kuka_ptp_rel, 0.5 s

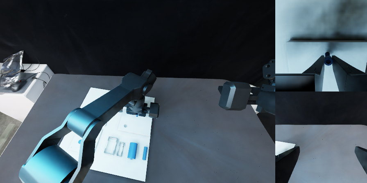R joints 0 68 75 -45 -1 1, 347 -247 301, 79 2 -62, 0 -100 -3, 86. L joints -30 126 102 -61 -2 -20, 386 35 51, 9 -2 -100, -17 -99 0, 9. Camera 147 39 557, 59 -1 -81, 1 -100 2

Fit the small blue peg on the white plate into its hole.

L: PTP_REL {A1 0.78, A2 -1.35, A3 -1.04, A4 -0.39, A5 0.03, A6 0.78}
L: GRIP(0.0)
